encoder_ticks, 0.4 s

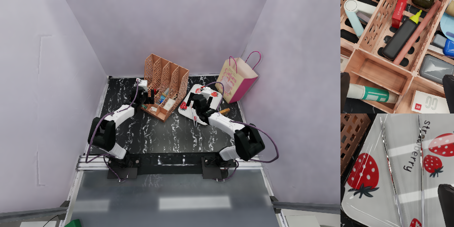R joints 30 79 45 4 31 28, 373 -170 154, 90 -8 -42, -16 -97 -15, 90. L joints -18 89 55 4 -7 -6, 421 183 146, 86 -14 -49, -15 -99 2, 91. Camera -196 10 951, 51 0 -86, 0 -100 -1
2392,2952,2559,2093,2400,2363,90,1844,3059,2669,2092,1966,1983,91

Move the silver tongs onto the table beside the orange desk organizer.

2360,2912,2598,1972,2452,2382,39,1806,2975,2644,1980,1890,1937,91
